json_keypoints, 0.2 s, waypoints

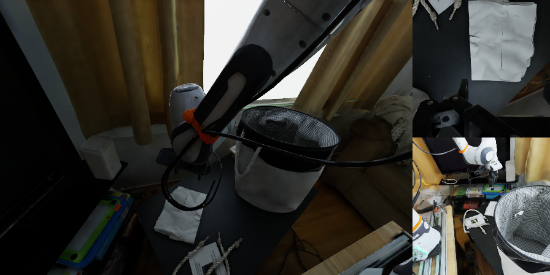R 492 318 308, 0 0 -100, 58 81 0, 89. Camera 102 417 794, 74 -31 -60, -35 -94 6
{"arm": {"points": [492.4, 318.9, 427.5, 460.7, 274.2, 307.8, 524.1, 362.4, 307.3]}}

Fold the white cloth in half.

{"done": true}
